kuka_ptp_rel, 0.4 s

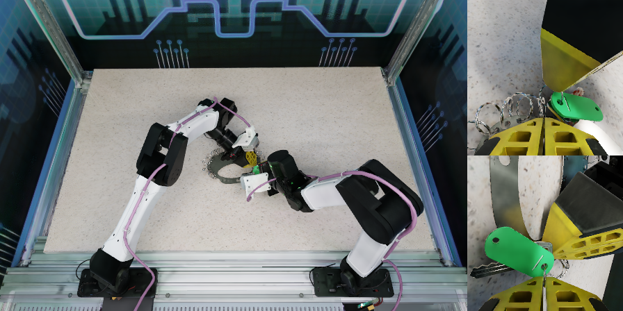R joints 37 98 32 26 8 -80, 332 -87 35, 68 35 -65, 61 23 76, 3. L joints -29 155 126 -65 59 84, 357 -57 18, -45 -72 -53, -88 45 16, 2. Camera -159 -2 953, 50 1 -86, 0 -100 -1

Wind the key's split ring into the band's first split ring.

R: PTP_REL {A1 0.06, A2 -0.14, A3 0.33, A4 -0.84, A5 0.11, A6 4.29}
R: GRIP(0.0)
L: GRIP(0.0)
